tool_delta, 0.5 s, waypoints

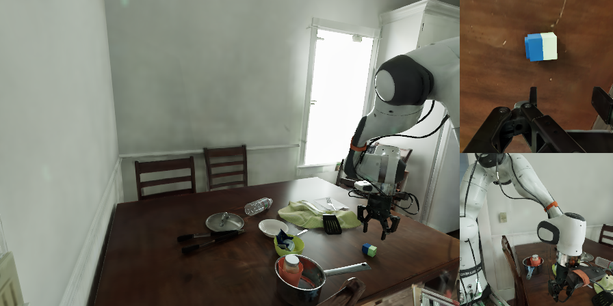R 575 491 779, -5 99 -10, 54 -5 -84, 63. Camera 598, 1 22 98, 100 -2 0

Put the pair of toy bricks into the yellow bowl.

R534478512504501485499
